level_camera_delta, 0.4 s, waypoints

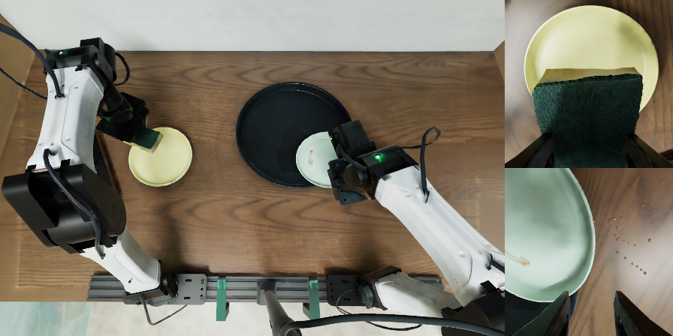R 219 670 186, 6 98 16, 25 14 -96, 29. L -285 620 304, 1 100 -1, 39 0 92, 41. Camera 787, 0 95 32, 100 0 0

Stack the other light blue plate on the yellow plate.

R511514500501505499501 L500500500500500500490
